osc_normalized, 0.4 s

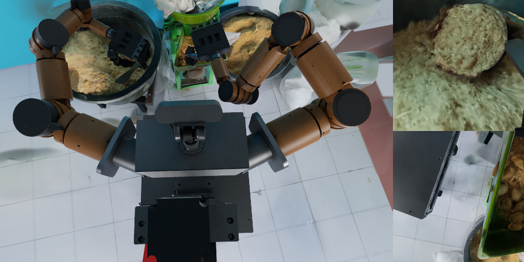R 378 -32 668, 1 11 -99, -93 38 4, 32, tips -96 -78 145, -92 -109 148, -67 -125 145, -37 -90 43, -19 -109 35. L 434 288 482, -5 8 -100, 13 -99 -8, 25, tips -94 78 145, -101 120 144, -61 115 141, -37 91 42, -18 109 35. Camera -221 -20 1591, 25 0 -97, -3 -100 -1

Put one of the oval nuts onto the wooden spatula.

[0.000, 0.000, 0.000, 0.000, 0.000, 0.000, 0.58, 0.000, 0.000, 0.000, 0.000, 0.000, 0.000, 0.000, 0.000, 0.000, 0.000, 0.000, 0.000, 0.000, 0.000, 0.000, -0.050, 0.013, 0.161, 0.000, 0.000, 0.000, 0.70, 0.000, 0.000, 0.000, 0.000, 0.000, 0.000, 0.000, 0.000, 0.000, 0.000, 0.000, 0.000, 0.000, 0.000, 0.000]
